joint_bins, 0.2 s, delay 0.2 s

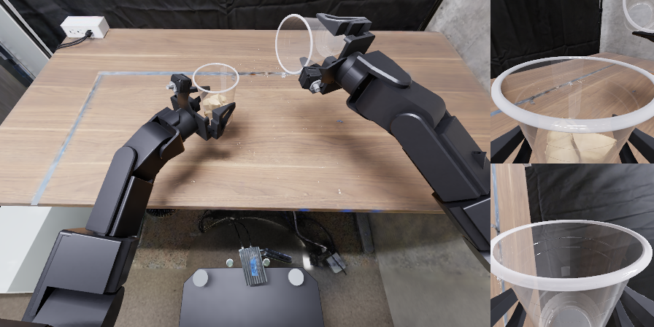R joints -28 31 31 -108 37 20 11, 630 -109 246, 85 52 2, 7 -15 99, 79. L joints 11 -14 -11 95 22 -28 -18, 598 84 131, 76 -65 -7, -65 -76 0, 78. Torso joints 26. Base. Camera 219 26 492, 50 0 -87, -1 -100 0

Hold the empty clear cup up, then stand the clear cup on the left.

141 129 113 131 107 120 128 194 127 128 132 127 126 133 130 192 128 128 128 128
